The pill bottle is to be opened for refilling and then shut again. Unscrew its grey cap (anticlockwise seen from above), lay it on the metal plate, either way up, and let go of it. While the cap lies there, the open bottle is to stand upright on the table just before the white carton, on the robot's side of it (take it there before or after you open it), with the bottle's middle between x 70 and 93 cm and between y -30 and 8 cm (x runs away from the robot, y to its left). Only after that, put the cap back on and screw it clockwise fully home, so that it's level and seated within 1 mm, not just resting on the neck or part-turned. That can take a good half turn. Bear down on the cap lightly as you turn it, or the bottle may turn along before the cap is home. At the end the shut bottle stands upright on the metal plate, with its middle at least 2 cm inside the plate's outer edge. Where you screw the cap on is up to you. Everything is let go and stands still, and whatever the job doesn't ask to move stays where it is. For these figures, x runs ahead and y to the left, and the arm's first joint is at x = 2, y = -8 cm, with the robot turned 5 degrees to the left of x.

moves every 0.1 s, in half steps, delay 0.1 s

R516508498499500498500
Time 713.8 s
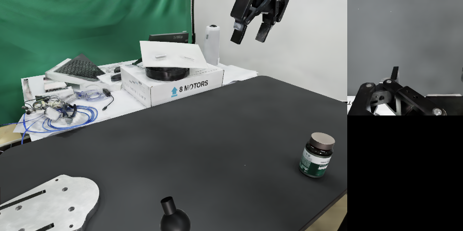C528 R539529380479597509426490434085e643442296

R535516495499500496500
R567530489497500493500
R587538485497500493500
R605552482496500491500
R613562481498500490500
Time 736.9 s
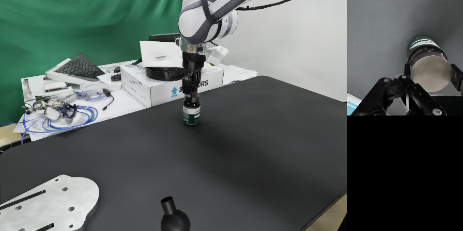C528 R517592447499600500448500415055e590482362

R501508497499582498490
R502508495499546498490
R500512496499510498490
R504512499
R501510497
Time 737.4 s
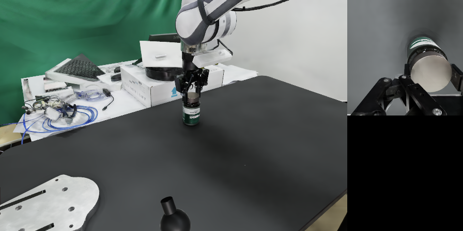C528 R517592447500600501421501439055e588482360

R500500500
hold
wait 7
R499484498
R499468498
R484444481
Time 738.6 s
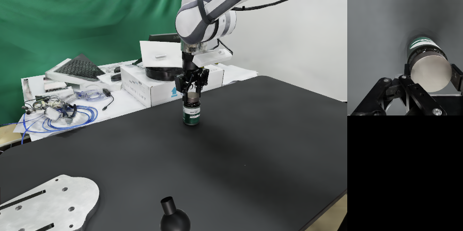C528 R517590447500600500421500439055e588481359

R470434462
R446452429
R434472410
R427492402
R427494406
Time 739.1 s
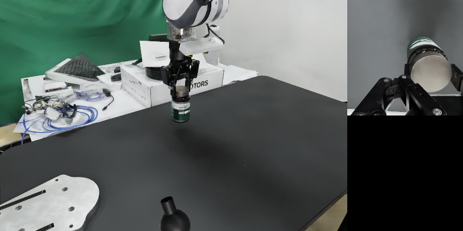C528 R502580428500600499421500438055e585475351

R430494409
R429494408
R427494406
R427496408
R425496409
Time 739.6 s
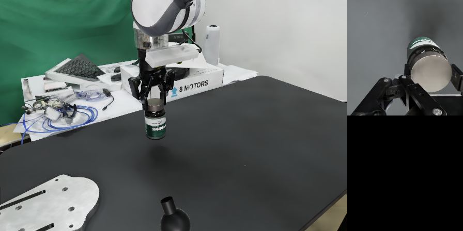C528 R482580402500600500421500439055e579475342

R425496409
R425494409
R425494409
R425494409
R423496408
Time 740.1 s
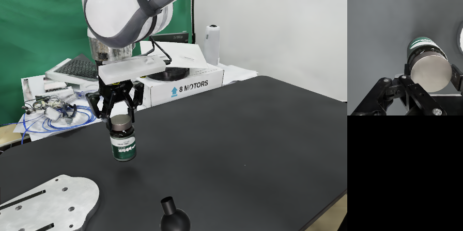C528 R462579377500600499421500439055e571481334

R428496415
R432496421
R445502436
R450508444
R467522466
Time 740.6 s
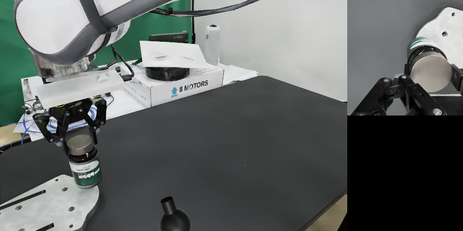C528 R446581356501600500421500439055e562493328

R479530480
R491526495
R494516500
R496502500
R497498499
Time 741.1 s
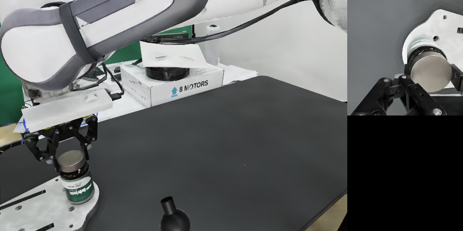C528 R444587354501600500421500439055e559500326

R497498499
R497496499
R497496499
hold
hold
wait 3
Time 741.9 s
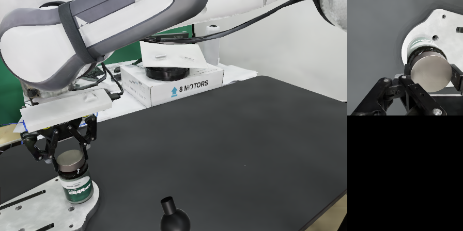C528 R444587353501600500421501439055e559499326

hold
R500502500
hold
R500502500501500502530
R500502500501500502530
R500500500500500500530
R500502500500500500522
R500484500500500500512
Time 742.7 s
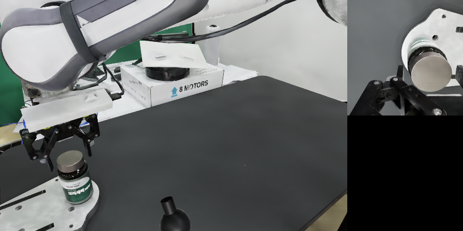C528 R444586354500600500421500439082e560498326

R500466500
R502434499
R502422499
R502436499
R502458499
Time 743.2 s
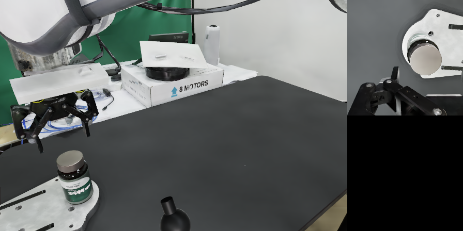C528 R444571354500600501421500439085e561495326

R500486500
hold
hold
hold
hold
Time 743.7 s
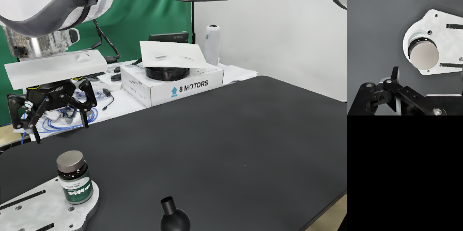C528 R444569354500600501421500439085e561494326

hold
hold
hold
hold
hold
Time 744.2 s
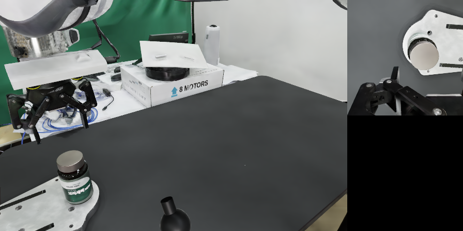C528 R444569354500600500421500439085e561494326

hold
hold
hold
hold
hold
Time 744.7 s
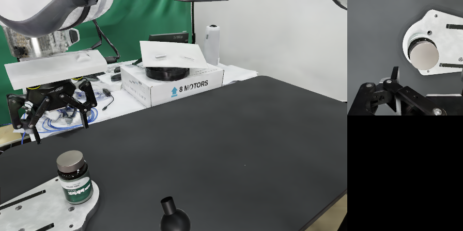C528 R444569354500600500421500439085e561494326

done
